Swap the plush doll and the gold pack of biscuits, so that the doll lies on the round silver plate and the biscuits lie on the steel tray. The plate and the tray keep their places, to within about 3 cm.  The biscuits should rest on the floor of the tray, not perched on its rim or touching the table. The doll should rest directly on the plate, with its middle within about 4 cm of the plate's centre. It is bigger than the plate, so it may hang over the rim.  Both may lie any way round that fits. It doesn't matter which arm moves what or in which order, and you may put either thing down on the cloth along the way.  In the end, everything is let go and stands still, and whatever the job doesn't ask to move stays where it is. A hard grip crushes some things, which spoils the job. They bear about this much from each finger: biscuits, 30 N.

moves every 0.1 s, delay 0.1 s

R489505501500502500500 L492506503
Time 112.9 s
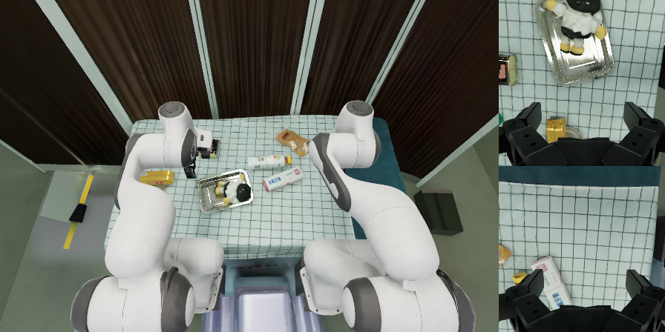C562 R570731371502600497500497400085e566645255 L443731375500600502500502400085e442645256

R479509502500503500500 L484512505
R461517505500505500500 L470522510
R453521507501507500500 L464526513500502500500
R445524507501508500500 L456531515
R442525507501508501500 L453533516
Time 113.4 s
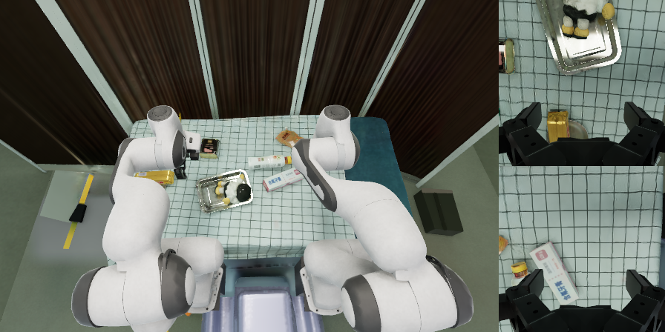C562 R551740373502600498489498401085e564643261 L427741379500600501499501400085e441642266

R440526507500508501500 L452535517499502500500
R440526509500509500500 L453534518
R440525509500509500500 L453533518
R440524508501508501500 L452533517500502500500
R441525507501508501500 L452533516
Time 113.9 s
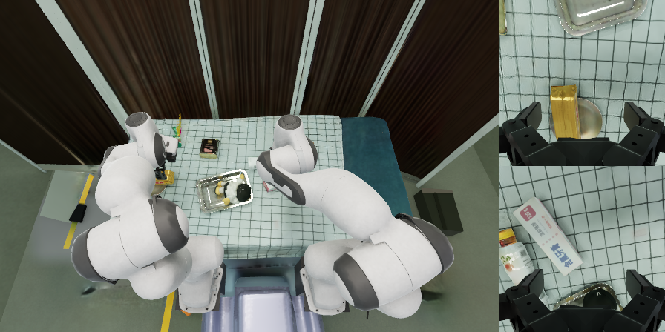C562 R519753376501600498474499403085e560639278 L402759387500600500497500400085e437638289

R441526508500509500500 L453533518
R440526509500509500500 L460528516
R441525510501509500500 L467524514500502500500
R442525509501508500500 L478515510
R442525508501508499500 L484511507
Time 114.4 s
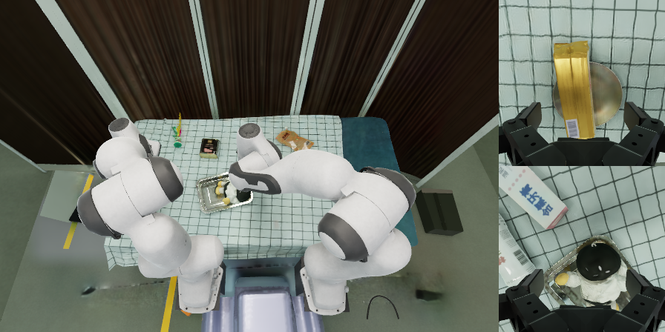C562 R488766379500600499459499409085e553641303 L383773394500600500495500400085e432640310

R448523509500508500500 L493505503
R454520508500507500500 L498502502
R469512506501504500500
R478508504501503499500
R492504502
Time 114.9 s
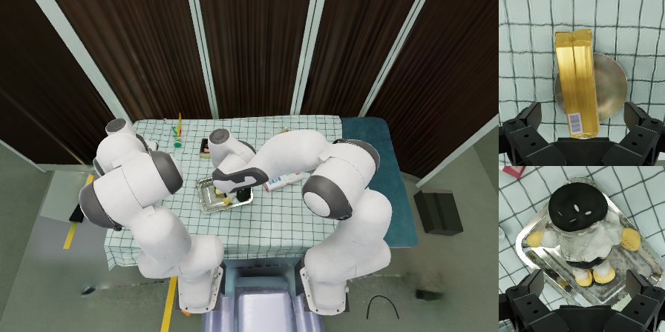C562 R468775381500600500449500414085e548647323 L381775394500600500495500400085e431642314

R498502502
hold
hold
hold
R499511498500497500500 L499510501500498500489
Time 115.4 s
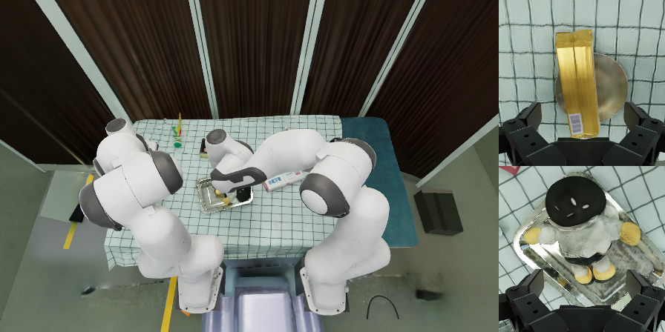C562 R467776382500600500449500414085e547649325 L381775394500600500494500400085e431642316

R499523497500495500500 L499519502500495500489
R499536497500495501500 L498533503500493500492
R499540500500495501500 L498538503500493500500
R499532501501497500500 L498534502500496500500
R498523501 L499527502
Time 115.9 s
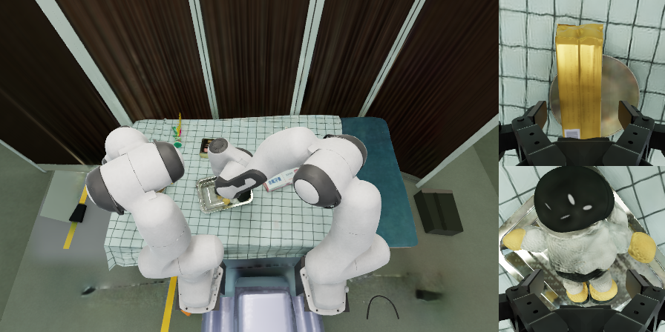C562 R467791380500600499456499410085e544654332 L380790395500600500504500400075e429646326

R499515502 L500517502
R500515502 L500514500
R500510502500500501460 L499507500500500500475
R498504501500500501460 L499501500500500500475
R499499500500500500460 L500498501500500500478
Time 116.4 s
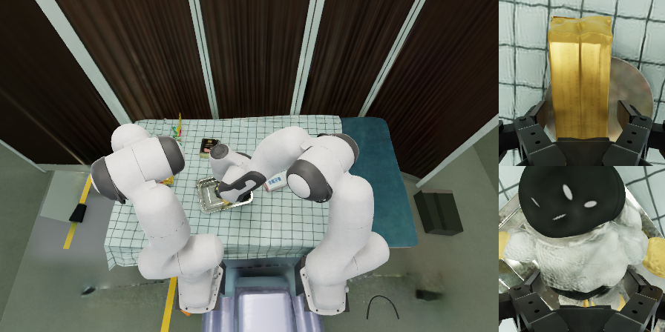C562 R467797381500600500456500410073e542657336 L380796395500600500504500400063e428650332

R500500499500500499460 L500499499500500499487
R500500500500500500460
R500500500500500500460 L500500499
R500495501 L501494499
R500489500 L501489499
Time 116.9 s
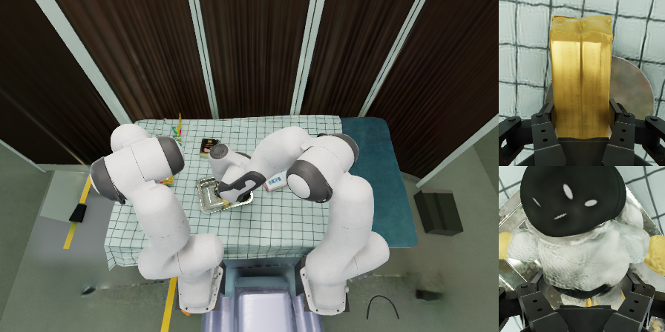C562 R467797381500600500456500410072e542656334 L380796395501600500504500400050e428649330

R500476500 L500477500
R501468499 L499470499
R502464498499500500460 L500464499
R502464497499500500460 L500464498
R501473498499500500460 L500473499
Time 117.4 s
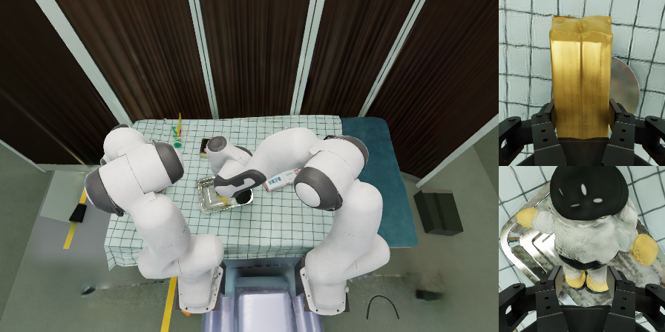C562 R467781381500600500456500410040e545651328 L380781396501600500504500400050e430645322

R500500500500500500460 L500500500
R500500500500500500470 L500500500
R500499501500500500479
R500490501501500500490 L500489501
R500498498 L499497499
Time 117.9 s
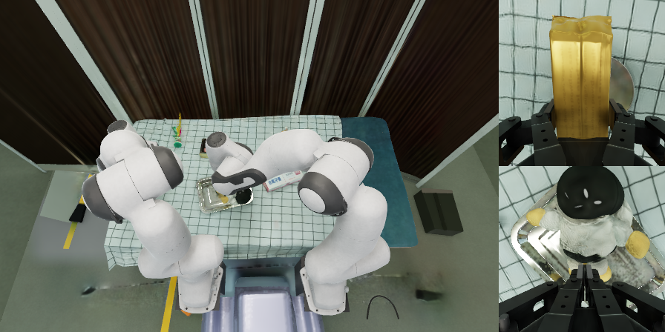C562 R467777382500600501456501410002e546649325 L380777395501600500504500400050e430643318

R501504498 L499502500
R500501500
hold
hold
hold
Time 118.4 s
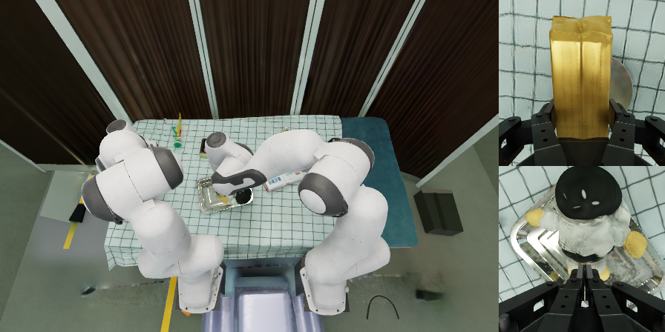C562 R467778381500600501456501410002e546649325 L380778395501600500504500400050e430643318

hold
R500500501498503497540
R499499502496505493540
R496498505493508489540
R495498506492510487540
R496498507492510488540
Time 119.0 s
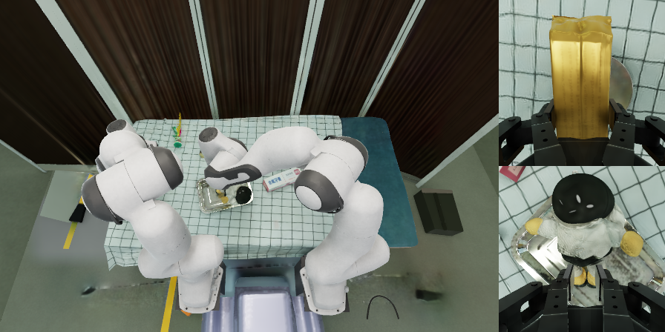C562 R467777382513599491446499416033e543652329 L380778395501600500504500400050e430643318

R496498507493510489540
R497499504494507491540
R497499503495505494533
R498500502498503497524
R499500501500501499515
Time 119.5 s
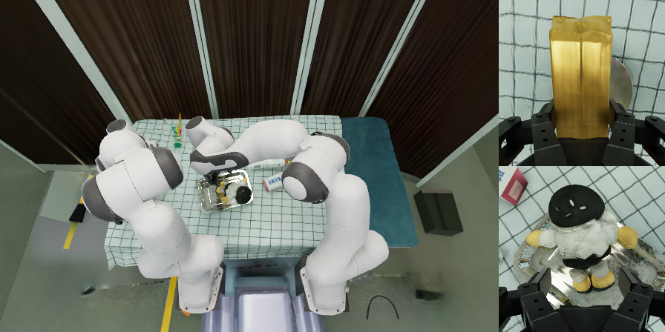C562 R466776384524595479437499423080e538659336 L380778395501600500504500400050e430643318

R499501500501500500506
hold
hold
hold
hold
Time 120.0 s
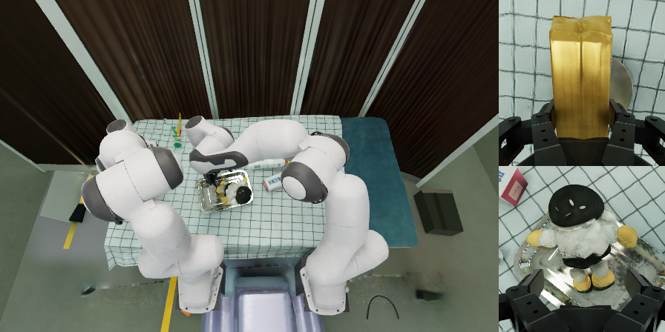C562 R465776384524595480437500423085e536661337 L380778395501600500504500400050e430643318

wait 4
R501509498498495497500
R501517496496491494500
R499524495494490491500
R499523497494489491500
R501520498495489492500
R500520497496489492500
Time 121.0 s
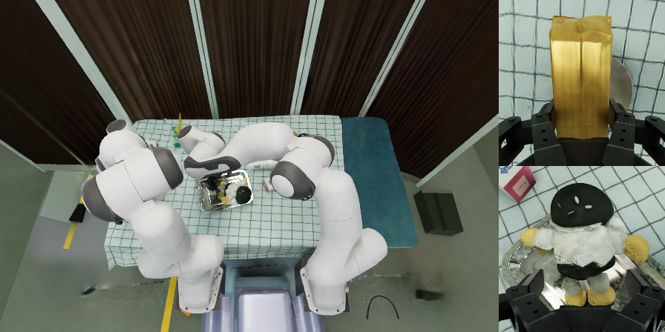C562 R466787381540589478452500412085e530668342 L380778395501600500504500400050e430643318

R500519497497494495500
R499517498
R501508501
hold
hold
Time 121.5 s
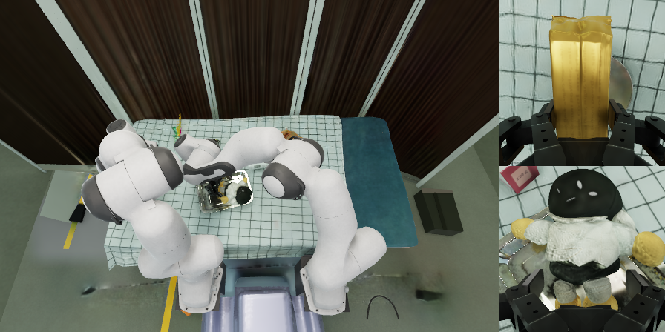C562 R467794380546586479457500410085e526674344 L380778395501600500504500400050e430643318

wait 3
R501502499
R502505498
R503506498
R503507498
R503506499
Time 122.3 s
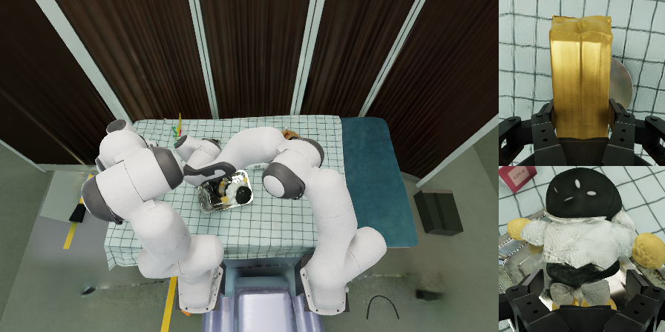C562 R468795379546586478457500410085e526674344 L380778395501600500504500400050e430643318

R503506499
R503506499
R503507499
R502507499
R502507499
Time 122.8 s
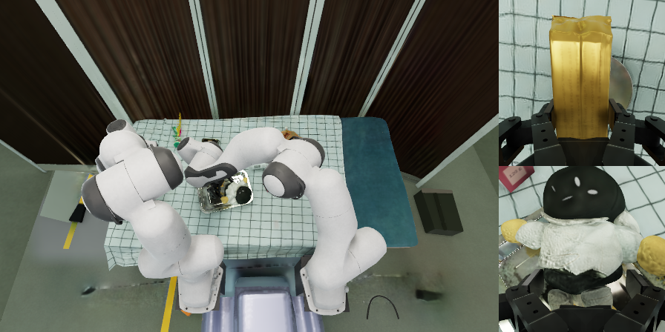C562 R469798378546586478457500410085e526674344 L380778395501600500504500400050e430643318

R503506499
R503505499
R501503499501500500460
R500501500501500500460
R500500500500500500460
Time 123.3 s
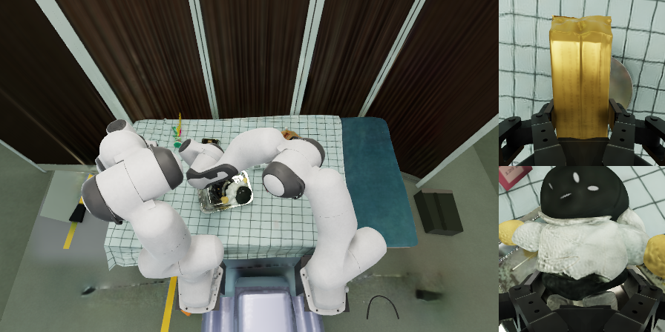C562 R470799378546586478457500410078e527675345 L380778395501600500504500400050e430643318

R500501499500500500460
R500501499500500500460
R500501499500500500460
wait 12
R500495500
R500488500
R500474500
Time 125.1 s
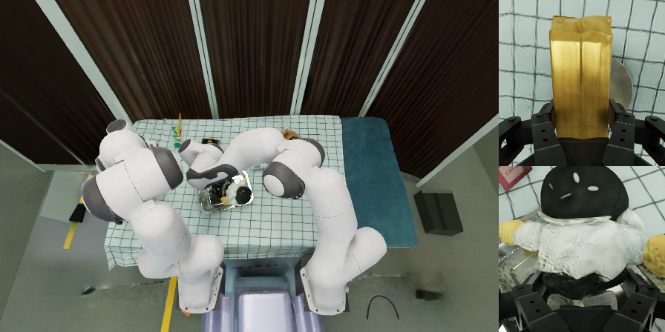C562 R470799378545586479457500410078e527673343 L380778395501600500504500400050e430643318

R500463501
R501456500
R502455500
R502465500
R501475500
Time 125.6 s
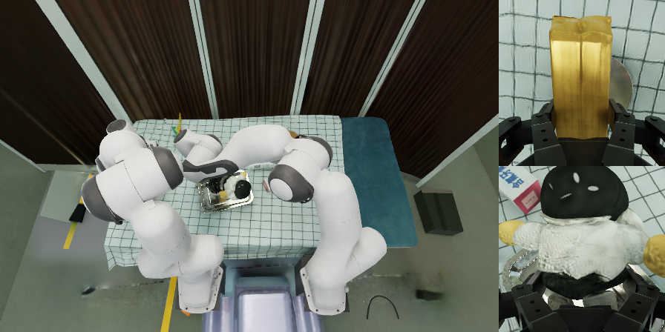C562 R470779378545587479457501410078e530666339 L380778395501600500504500400050e430643318

R500490500
R500496501
R500497501
R501497501
R501497501
R500497500
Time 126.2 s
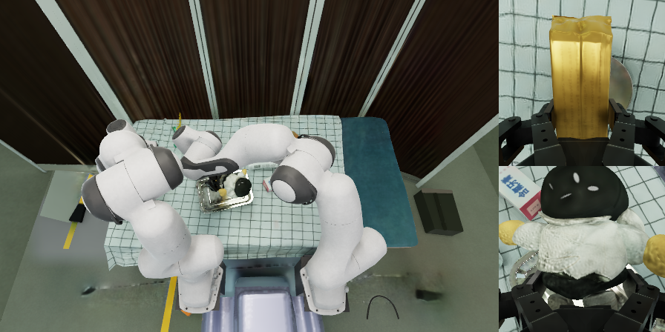C562 R470777378545586479457500410078e531664337 L380778395501600500504500400050e430643318

hold
hold
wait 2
R508499510500496500490 L510499498
R515499519500491500490 L521499496500499500500
R527498534501485500490 L538497492501497500500
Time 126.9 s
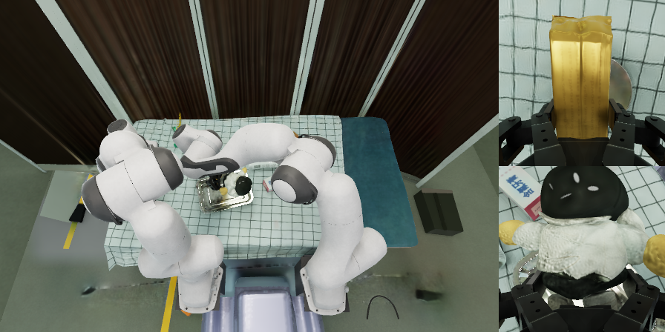C562 R473776382547586481463500407078e533663337 L384778395501600500505499400050e431642315

R533498542501481501490 L545497490501497500500
R539498548501478501490 L553496488501497500500
R541498551500477501490 L557496489500496500500
R541498552501476501490 L559496489500496501500
R540498552501476501490 L559496488500496501500
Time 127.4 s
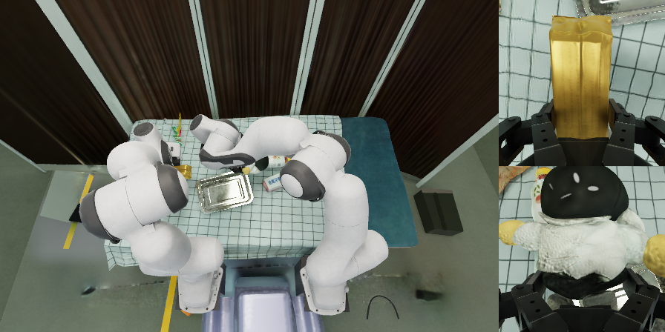C562 R492774407549587501503499400078e540660338 L412776390501600500511500401050e436639303

R541497551500475501490 L558496488501496501500
R540498550500476501490 L558495488501496500500
R540497552501476501490 L559496488500496500500
R539498551500475501490 L559496488500496500500
R534498545500478501490 L560500489500496500500
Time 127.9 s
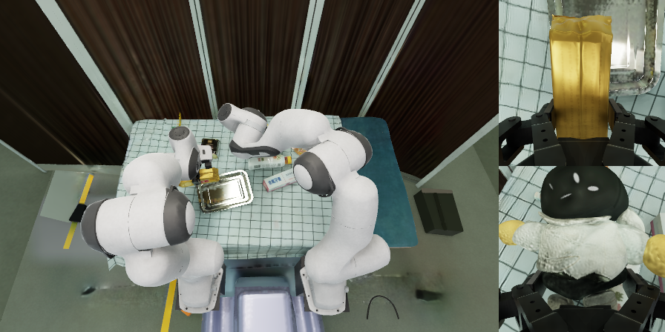C562 R514772435543588522547499412078e550657339 L443773384501600500518500402050e441638295

R530498539500482501490 L558505489500495500500
R519499527500487500490 L544526492500496500500
R512500518500491500490 L530543495501497500500
R503501509500495500490 L512550498
R500501503 L504541501
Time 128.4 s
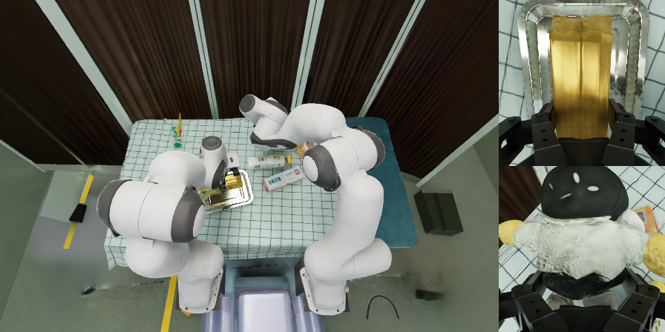C562 R525771448537588530564499423078e555657341 L463788379500600500524500403050e445639303

L500524503
L499517502
L500513501
L499513501
L499508501
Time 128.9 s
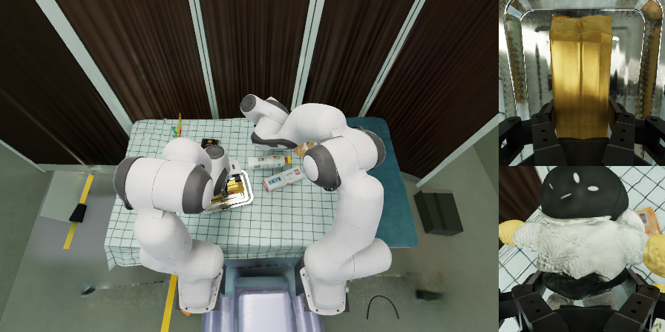C562 R524772448537588530564499424078e556657341 L463797379500600500524500403050e448642316

L500502502
L500500501
hold
hold
hold
L500500500500499500525
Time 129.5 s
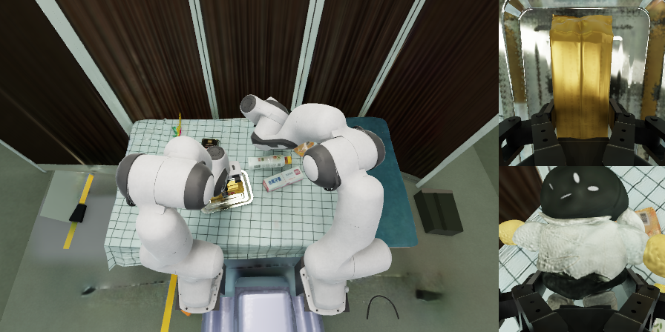C562 R524772448536588530565499424078e556657341 L463798380500600501524501403050e448642318

L500500500500499500525
L500500499500500500522
L500500499500500500514
L500491499500500500505
L500483500
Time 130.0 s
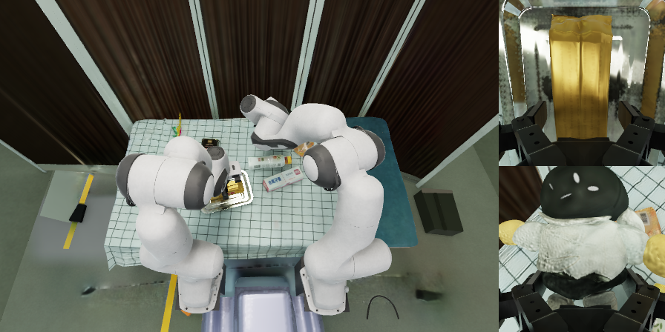C562 R524772448536588530565499424078e556657341 L463797380500600501524501403075e447642314

L500467499
L500459498
R490500495500496500490 L493449498499500499511
R479500490500492500490 L487445498499500499511
R464500481500486500490 L465460500499500500508
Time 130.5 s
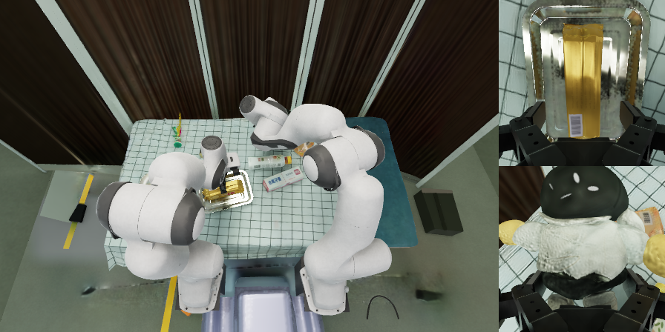C562 R520772446534588532569500428078e555657340 L460775380501600501524501403085e444638295

R457499477500482500490 L448478502
R450500472500479501490 L436494503
R448501471500478500490 L439495503
R446500471500477500490 L442493498
R446500472499478500490 L441494495
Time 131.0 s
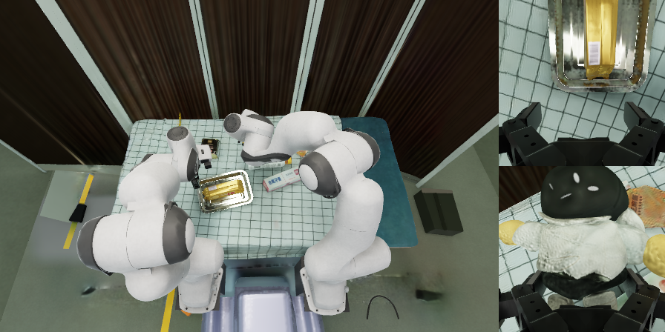C562 R492772432519588543592500460078e550655336 L430768381500600500525500403085e440638284

R447500472499478501490 L441494489
R447500472499478500490 L442494485
R445502472499477500490 L444494479
R444502472499477500490 L445494475
R445501474500478500490 L449494470
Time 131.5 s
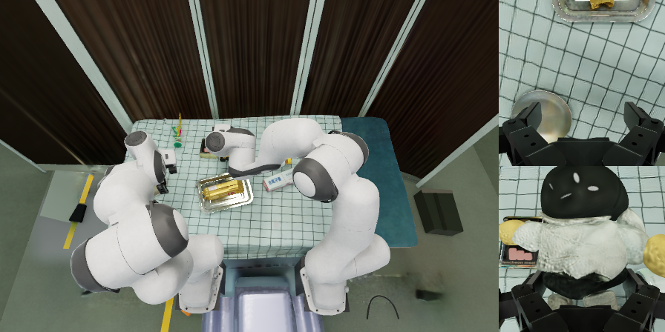C562 R462773417499589545600500503078e545656336 L399765371500600500525500403085e438639279

R446501474500478500490 L451494467
R444501473499477500490 L454494462
R444502473499477500490 L456494459
R445502474499478500490 L460494455
R443501473499478500490 L462494454
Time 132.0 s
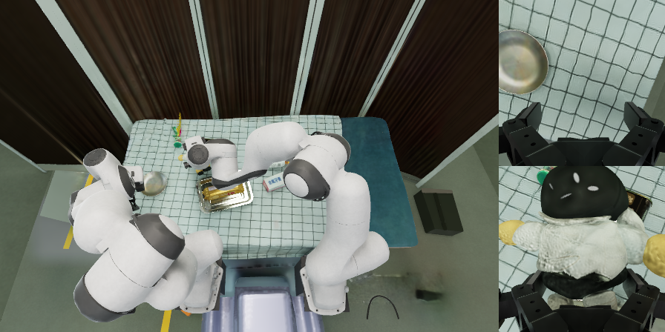C562 R432774401480589540590500544078e537662339 L374762351500600500525500403085e440640271

R443501473499477499490 L466495452
R443501474499477499490 L467495451
R444505475499478499490 L473495456
R443508476499478500490 L477496462
R449524485499478499490 L486497476
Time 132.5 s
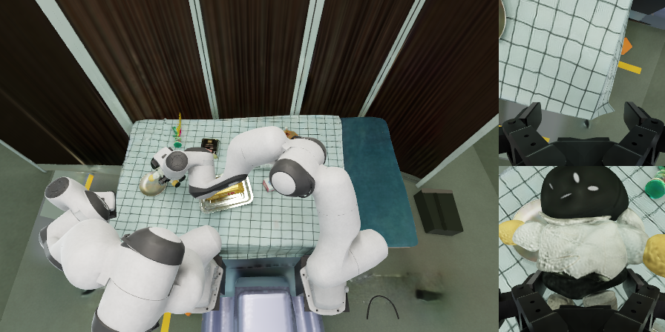C562 R402775386466590528563500578078e527676345 L358760327500600500525500403085e444642264

R454537495499478499490 L490498484
R467543505499487500490 L496499494
R476538509500496501490 L499500498
R486523507
R489515504
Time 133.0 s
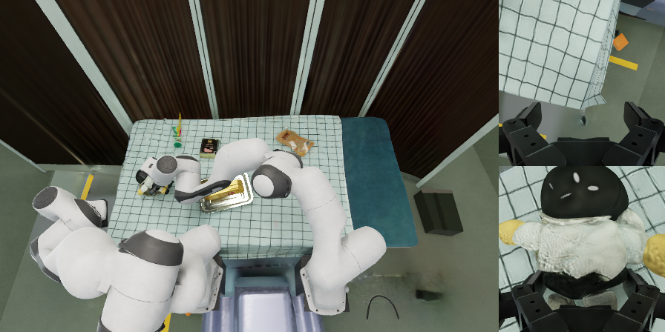C562 R386795387461590520546500589078e516697349 L356759322500600500525500403085e444643263

R493512505
R495512505
R496506502
R498500500
hold
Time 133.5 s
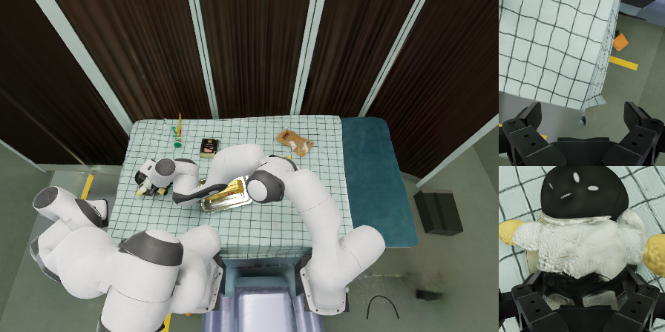C562 R384799388461590520546500589078e513703348 L356759322500600500524500403085e444643263

hold
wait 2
R500499499500500499514
R500499499500500499507
R500500499500500500507
R500500500
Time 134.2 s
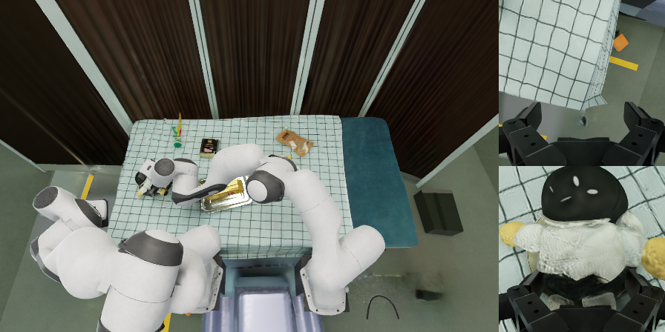C562 R384798388462590520546500589085e513702348 L356759322500600500524500403085e444643263

hold
hold
R502494498
R505488497
R507484496
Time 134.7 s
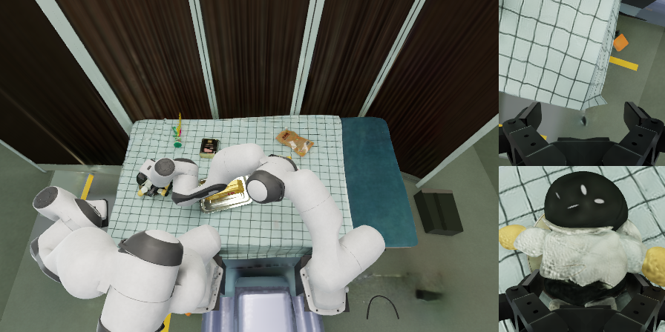C562 R385797387461590520546500589085e514700348 L356759322500600500524500403085e444643263

R508484497
R511480495
R514473493
R520459490499500498500
R523451487498500496500
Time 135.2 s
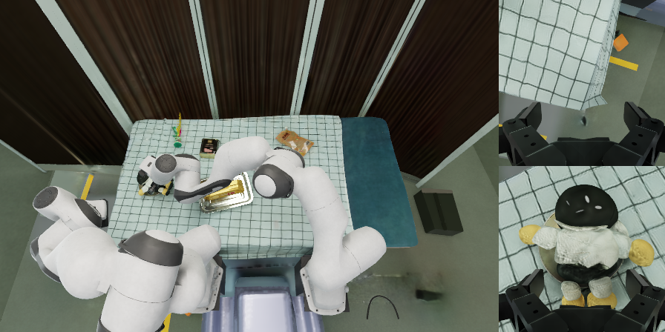C562 R390783385462590520547500589085e520687347 L356759322500600500524500403085e444643263

R525446486496500493500
R524446486495500491500
R520454489495499492500
R516461491496499493500
R512475494497499495500
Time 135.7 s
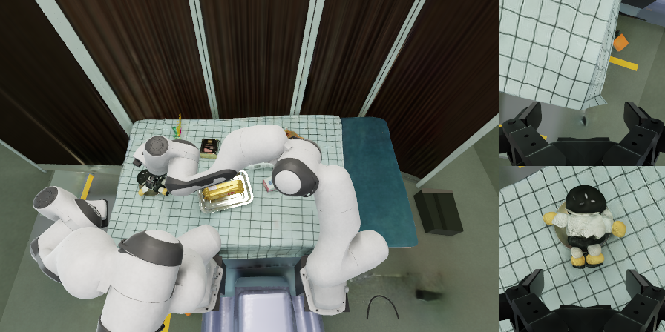C562 R401757379474596514546500589085e529671343 L356759322500600500524500403085e444643263

R509482496498500496500
R503492498
R501498499
hold
hold
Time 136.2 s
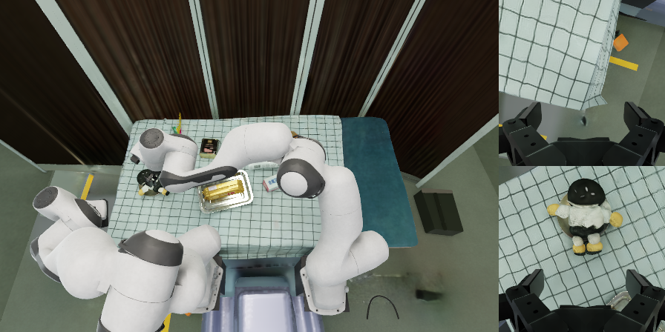C562 R403752378477597512547500588085e531668341 L356759322500600500524500403085e444643263

hold
hold
hold
hold
hold
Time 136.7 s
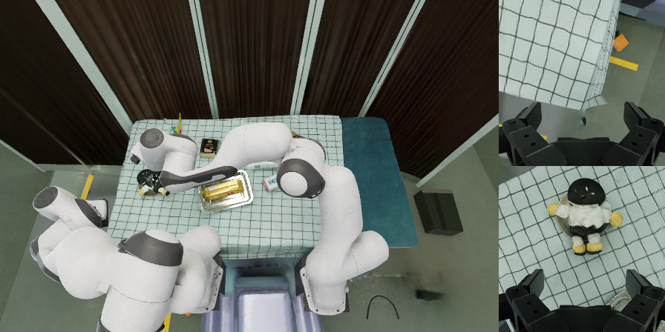C562 R403752378477597512546500589085e531668341 L356759322500600500524500403085e444643263

hold
hold
hold
hold
hold
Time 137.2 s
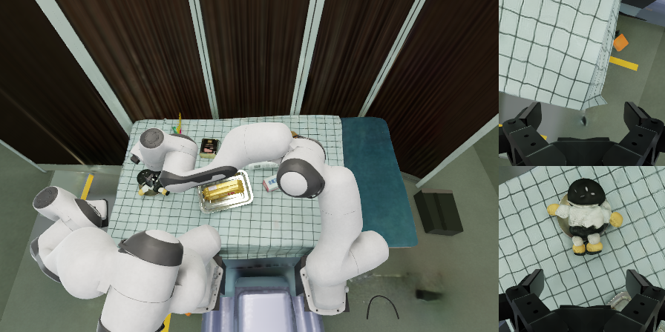C562 R403752378477597512546500589085e531668341 L356759322500600500524500403085e444643263

done
